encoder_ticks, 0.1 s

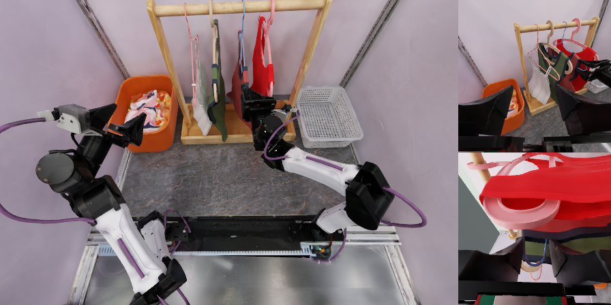R joints 45 88 60 43 42 79, 392 -25 377, 98 6 18, 18 1 -98, 48. L joints 37 37 60 3 54 -18, 227 293 478, 91 -33 24, -33 -94 -6, 85. Camera -111 14 855, 49 3 -87, 1 -100 -3
2557,3051,2728,2534,2525,2947,48,2468,2466,2726,2084,2666,1846,85

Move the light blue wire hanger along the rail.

2562,3035,2735,2514,2536,2943,4,2468,2466,2726,2084,2666,1846,85
